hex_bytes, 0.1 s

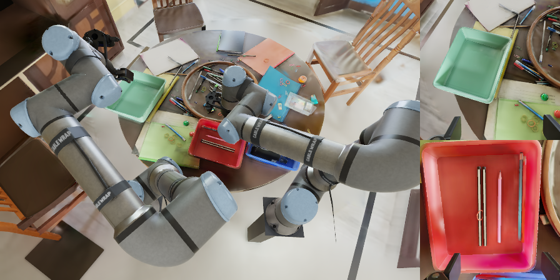R 83 868 542, 0 100 0, 29 0 96, 88. L -327 624 582, 2 89 46, 100 1 -6, 87. Camera 1017, 1 88 48, 100 -1 0

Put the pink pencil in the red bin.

801800805800800800000800800800800800800000
